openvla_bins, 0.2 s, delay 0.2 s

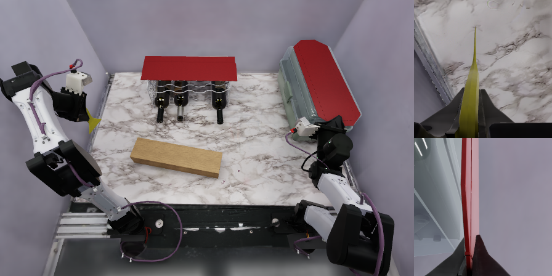R 470 -72 770, 26 -84 47, 0 -49 -87, 3. L -436 -80 759, 22 -2 98, 92 34 -19, 7. Camera 852, 0 -49 -87

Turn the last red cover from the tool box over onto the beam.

128 119 111 129 128 128 0 128 128 128 128 128 128 0
